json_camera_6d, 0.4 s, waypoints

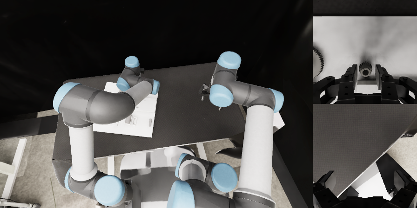R 267 -4 904, 3 53 85, 80 50 -34, 85. L -127 -85 1271, 2 51 86, 99 10 -8, 28. Camera 1085, -2 -51 -86
{"right": {"position": [0.267, -0.004, 0.904], "rotation": [0.602, -0.686, 0.408, 0.798, 0.501, -0.335], "gripper": 0.085}, "left": {"position": [-0.127, -0.085, 1.271], "rotation": [0.127, -0.853, 0.506, 0.992, 0.097, -0.084], "gripper": 0.028}}

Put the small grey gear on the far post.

{"right": {"position": [0.267, -0.004, 0.904], "rotation": [0.602, -0.686, 0.408, 0.798, 0.501, -0.336], "gripper": 0.085}, "left": {"position": [-0.128, -0.083, 1.272], "rotation": [0.126, -0.851, 0.510, 0.992, 0.097, -0.083], "gripper": 0.028}}
